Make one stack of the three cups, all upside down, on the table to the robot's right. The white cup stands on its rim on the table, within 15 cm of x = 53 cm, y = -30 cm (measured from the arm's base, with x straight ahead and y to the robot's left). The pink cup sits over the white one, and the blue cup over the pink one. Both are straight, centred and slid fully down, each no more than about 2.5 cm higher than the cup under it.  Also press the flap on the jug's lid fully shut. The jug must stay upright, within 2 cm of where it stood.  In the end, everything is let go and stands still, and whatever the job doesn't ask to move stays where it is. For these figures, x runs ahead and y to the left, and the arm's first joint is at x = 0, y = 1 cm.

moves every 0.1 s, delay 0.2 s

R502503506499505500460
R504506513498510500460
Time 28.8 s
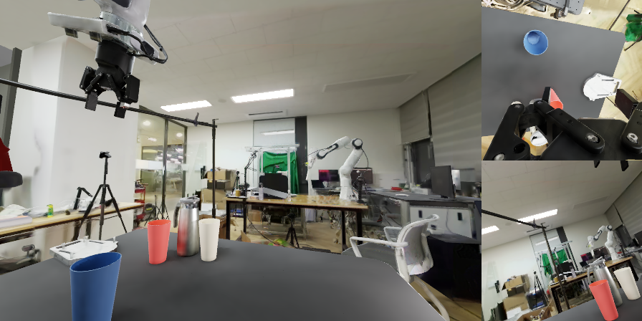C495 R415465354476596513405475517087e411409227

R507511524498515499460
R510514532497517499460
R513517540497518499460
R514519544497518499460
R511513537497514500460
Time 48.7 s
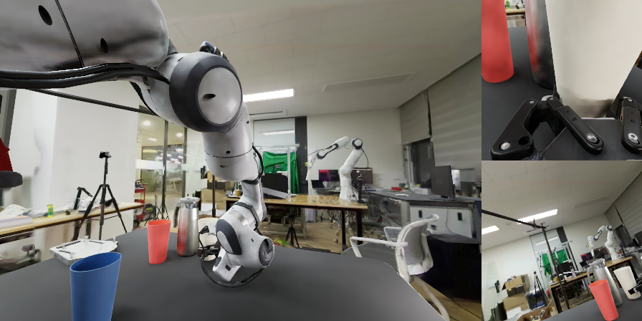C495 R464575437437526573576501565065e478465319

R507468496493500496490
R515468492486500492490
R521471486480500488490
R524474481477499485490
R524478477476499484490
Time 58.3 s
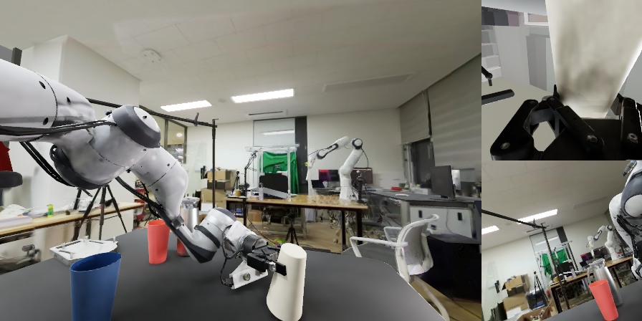C495 R535555359559496419581500559065e429485345

R502501501
R502501501
hold
hold
hold
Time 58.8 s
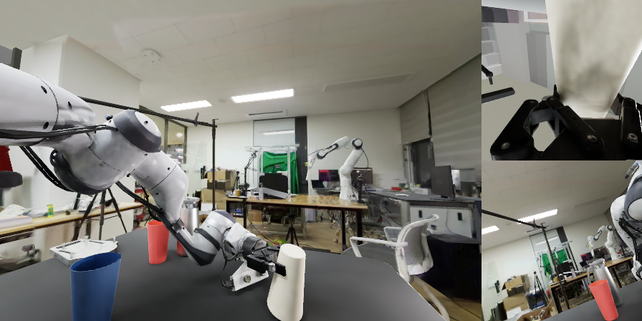C495 R535555360558494419581500558065e430488345

hold
R500501500500500501522
R500501500500500501522
R500501500500500501522
R500500499500501501515
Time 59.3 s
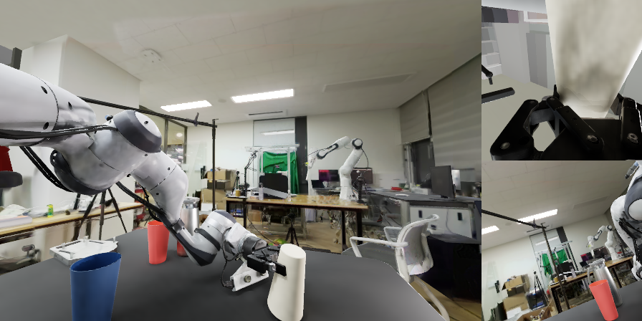C495 R535555360558494419581500559072e430488345

R499500499500501501506
hold
hold
hold
hold
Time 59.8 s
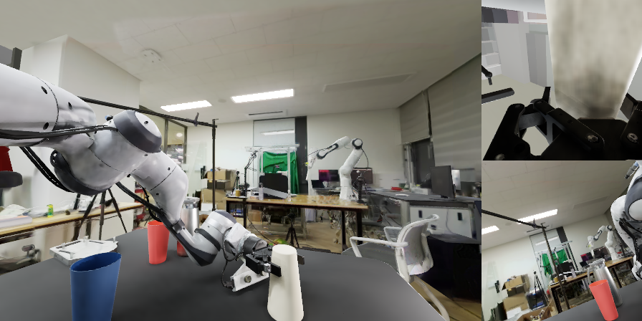C495 R535556360558494419581500559087e430488345

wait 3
R500495500
R500491500
R499483500
R498475500
R497466503494496503500
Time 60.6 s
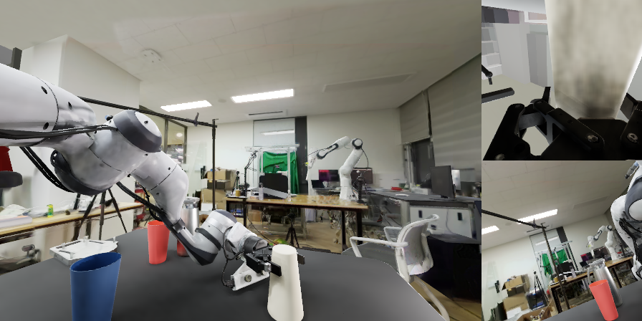C495 R536555360558494419581500558087e430487345

R497459505487491506500
R493455508481487508500
R489455510478485509500
R481458510477484510500
R476461509477484510500
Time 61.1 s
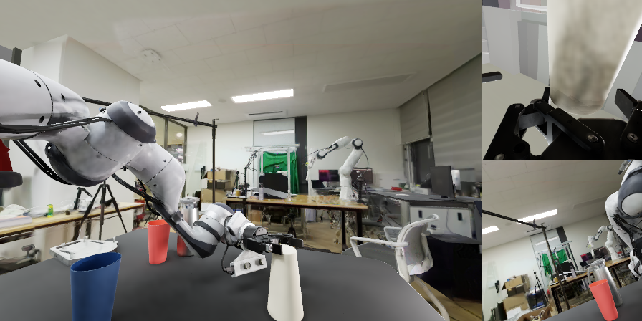C495 R536542364565486426576513564087e423481345

R470464509477484511500
R465467508477484511500
R461471508477485512500
R457474508477485512500
R467482504483488510500
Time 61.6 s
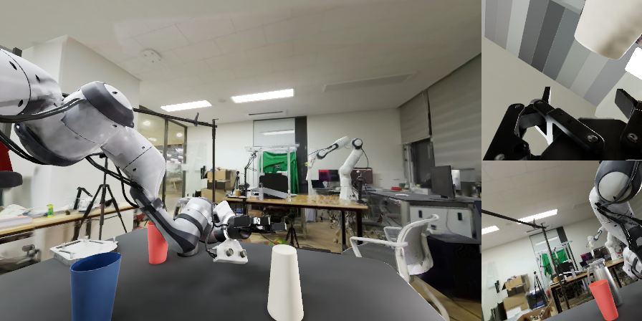C495 R528531371578475442563537569087e411471344

R466486504484489510500
R465488506483488510500
R469490506485489509500
R463492508484489509500
R459493510483489509500
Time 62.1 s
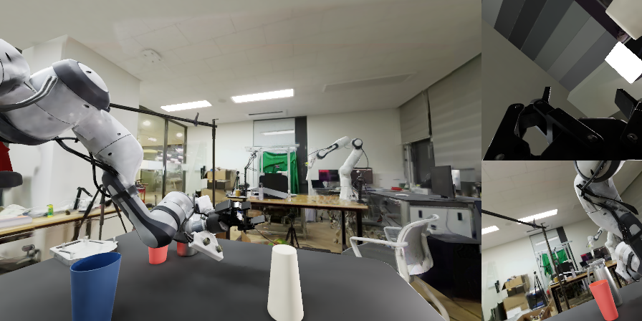C495 R513524376587471460549559564087e397460339

R461495510484489509500
R458496512484489508500
R457497513483489508500
R457498514483489508500e492466481
R455499514483489507500e493468481
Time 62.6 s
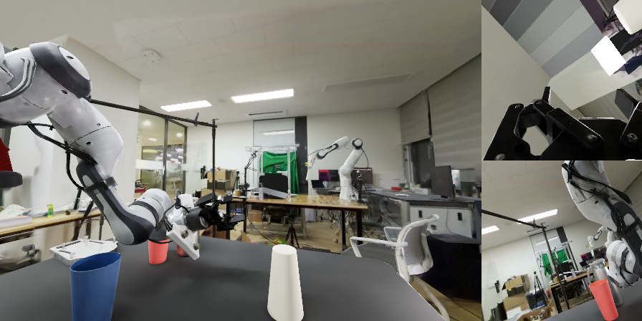C495 R499523382592472474538574555087e389453334

R454499514483490507500
R453499514483490506500
R452499515483490505500
R451500515482489504500
R451501515482489503500
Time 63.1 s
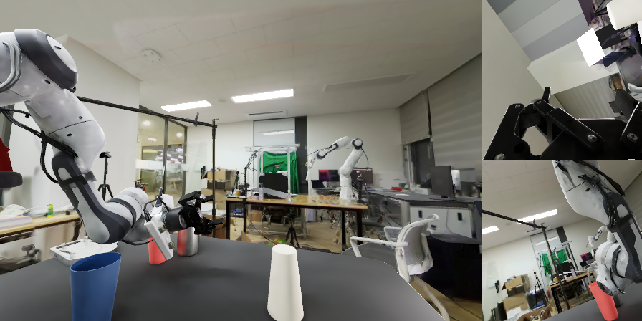C495 R485526388596475488528586543087e385449330

R464499510487491502500
R465500509487491502500
R464502510486491502500
R458504512484490502500
R466501509488491502500
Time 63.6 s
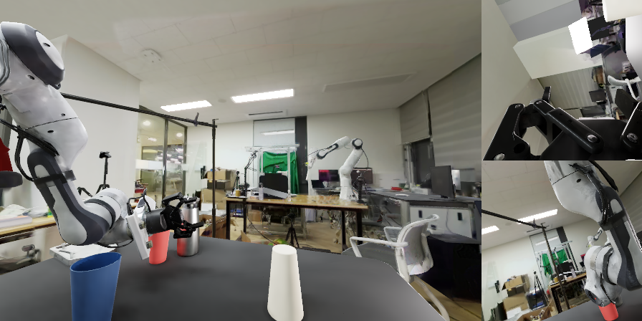C495 R469529394598478501521594527087e380447326

R463502510488491502500
R461504510487490502500
R456507512485490502500
R465504510488491501500
R463506510488490501500
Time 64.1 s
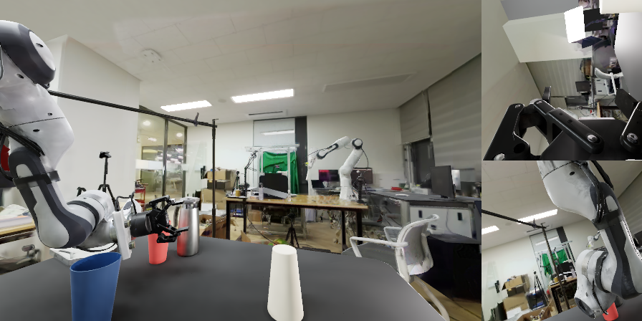C495 R456533398598482512517598513087e376446323

R461508512486490501500
R456511514485489502500
R465507512489491502500
R464509513488490502500
R462512513486489502500
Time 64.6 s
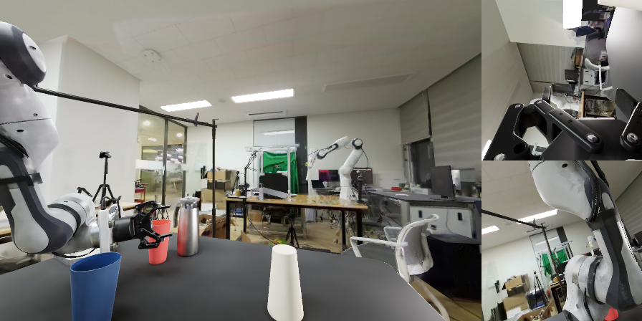C495 R444538400596485521516599499087e374446321

R458515514485488503500
R454517514484487502500
R452518515483487502500
R455517514484487502500
R456519514483487502500
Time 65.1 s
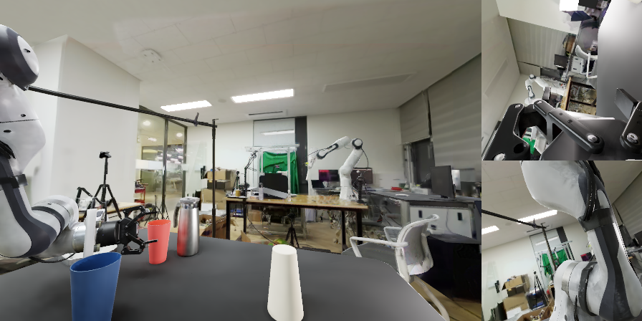C495 R429545404594493534515597481087e371447319

R456521515482486502500
R462518513484487501500
R463518514483487501500
R465519513483487501500
R468517513485488501500
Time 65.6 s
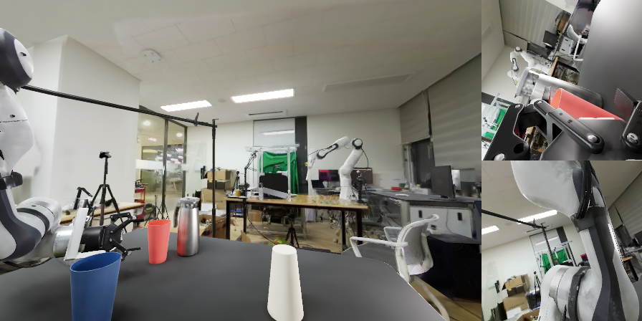C495 R415553408589503545516591462087e370447318

R472516512485488501500
R476514511486489501500e510493504
R480513510487490502500
R483511508489491502500
R487507507492493502500
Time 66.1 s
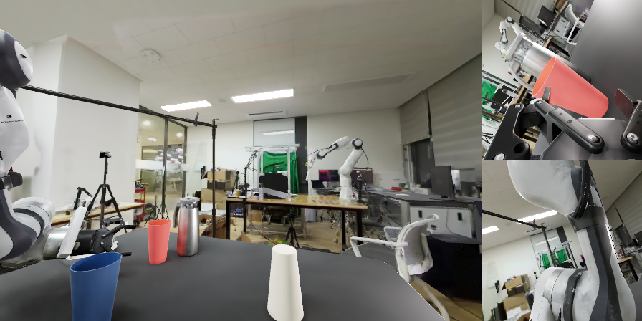C495 R407559412584512553521582447087e370447318

R487505506492492502500
R487504506491492503500
R486504505489491503500
R487503504489491503500
R488502503490492503500
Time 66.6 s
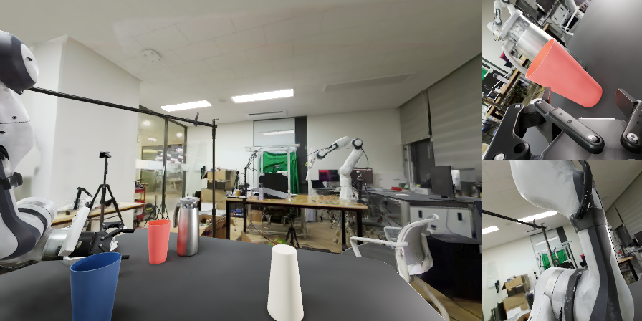C495 R404563414581518556524576440087e371447319

R491500500475488489500
R493498498461484476500
R493498497466486478500
R493497497460484473500
R494497497453481467500
